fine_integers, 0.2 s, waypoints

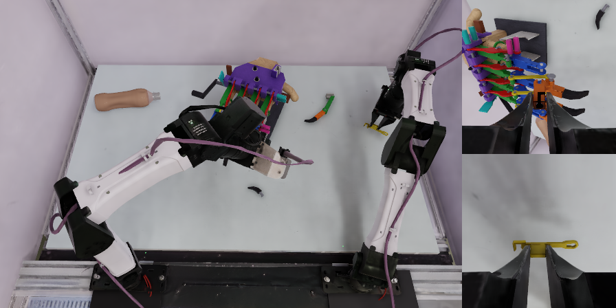R 476 -428 58, 15 1 -99, -47 -88 -8, 17. L 262 3 271, 41 -45 -79, -75 33 -58, 13. Camera -174 18 958, 51 2 -86, 2 -100 -1
47571,-42769,5824,-29952,7594,-2274,1714,26158,293,27117,-14640,24544,-9511,1337

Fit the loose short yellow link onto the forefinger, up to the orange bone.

51376,-35881,13906,-26700,8564,-6389,0,26140,309,27098,-14644,24552,-9493,0
